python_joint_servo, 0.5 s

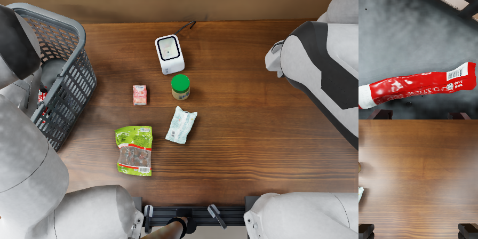R joints -1 -37 -1 -158 1 120 44, 335 -257 338, 0 2 -100, -2 -100 -2, 78. L joints 14 29 21 -132 -39 147 20, 397 529 69, 1 -21 -98, 100 4 1, 50. Camera 26 26 902, 32 2 -95, 0 -100 -2
right.servo_j([-0.018, -0.650, -0.013, -2.752, 0.015, 2.103, 0.769])
right.gripper.move(0.078)
left.servo_j([0.242, 0.504, 0.358, -2.297, -0.678, 2.558, 0.352])
left.gripper.move(0.050)

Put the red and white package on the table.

left.servo_j([0.241, 0.434, 0.393, -2.310, -0.430, 2.432, 0.631])
left.gripper.move(0.051)
